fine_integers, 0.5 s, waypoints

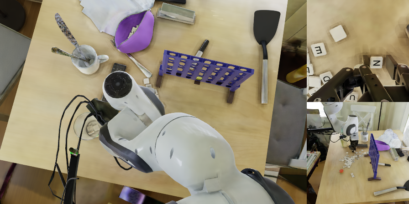R 409 370 15, 0 -1 -100, 43 90 -1, 32. Camera 297 236 1051, 16 6 -99, 39 -92 1
40933,36959,1536,6876,30653,-138,3229

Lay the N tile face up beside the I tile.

40834,36891,1428,6836,30639,-72,2938
